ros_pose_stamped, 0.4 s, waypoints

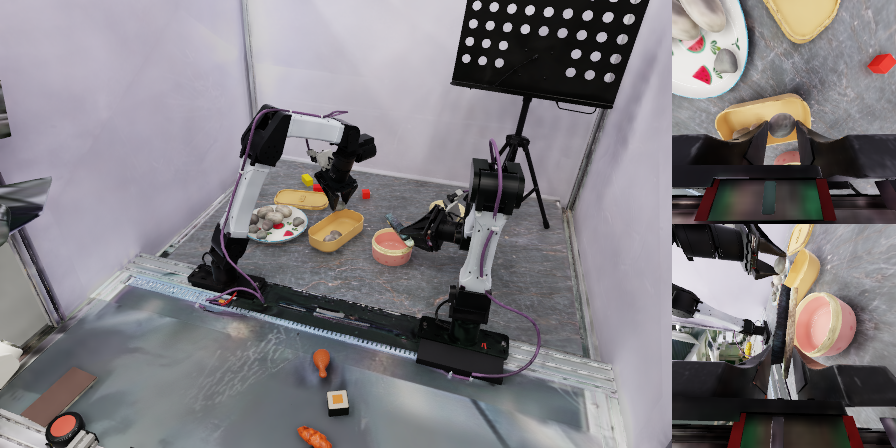R 245 -118 104, 30 94 -18, 33 -27 -90, 32. L 355 115 93, 26 34 -90, 86 -51 6, 42. Camera -778 -256 817, 79 26 -56, 32 -95 0
right_pose: {position: {x: 0.2450, y: -0.1183, z: 0.1035}, orientation: {x: -0.766, y: -0.039, z: -0.223, w: 0.601}}
right_gripper: {position: 0.0321}
left_pose: {position: {x: 0.3547, y: 0.1146, z: 0.0925}, orientation: {x: -0.844, y: -0.490, z: -0.202, w: 0.084}}
left_gripper: {position: 0.0420}

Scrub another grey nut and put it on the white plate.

right_pose: {position: {x: 0.2452, y: -0.1184, z: 0.1034}, orientation: {x: -0.766, y: -0.039, z: -0.224, w: 0.601}}
right_gripper: {position: 0.0000}
left_pose: {position: {x: 0.3505, y: 0.0331, z: 0.2007}, orientation: {x: -0.848, y: -0.271, z: -0.446, w: -0.090}}
left_gripper: {position: 0.0000}
